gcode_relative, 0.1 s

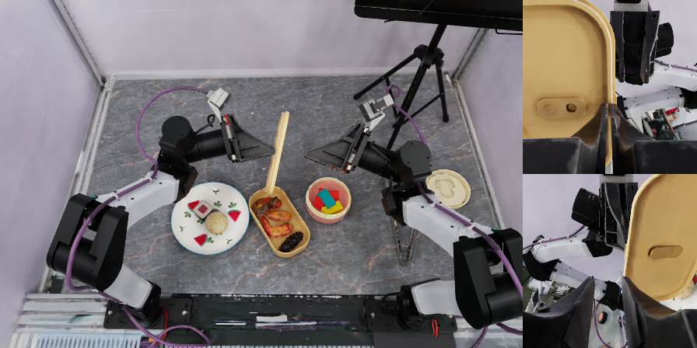R 273 -70 288, 35 92 18, 50 -3 -86, 28. L 295 17 267, 23 -97 6, -49 -6 87, 3. Camera -169 7 969, 49 3 -87, 1 -100 -3

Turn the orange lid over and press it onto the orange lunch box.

T1 G91 G1 X0.5 Y2.8 Z0.6 A0.2 B-0.2 C0.2 S28.0
T2 G91 G1 X0.1 Y-1.9 Z1.5 A-0.4 B0.4 C0.3 S0.0
